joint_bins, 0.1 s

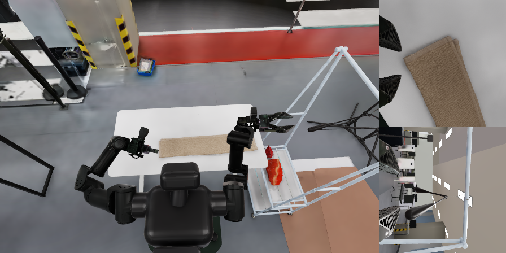R joints -29 -11 -7 -121 14 55 -74, 383 -574 562, -12 -95 28, -99 13 1, 50. L joints -33 55 -29 -108 112 72 43, 420 199 148, 29 -32 -90, -36 -91 20, 39. Camera -141 -40 1411, 51 -1 -86, -2 -100 0

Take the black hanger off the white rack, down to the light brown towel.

124 123 123 127 126 133 134 132 131 131 132 130 115 130 112 98
